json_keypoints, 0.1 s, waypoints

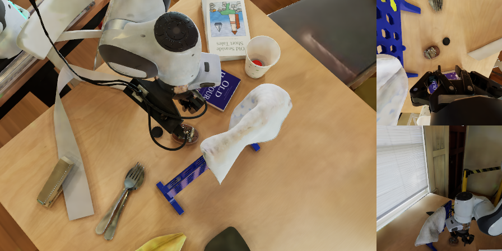R 483 159 96, -1 -1 -100, -100 3 1, 51. Camera 687 -45 941, -16 20 -97, 77 64 0
{"arm": {"points": [484.9, 160.7, 215.7, 518.7, 158.4, 95.4, 448.2, 160.6, 96.2]}}

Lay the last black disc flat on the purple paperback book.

{"arm": {"points": [475.5, 109.5, 196.9, 510.1, 110.9, 76.7, 440.1, 106.5, 77.0]}}
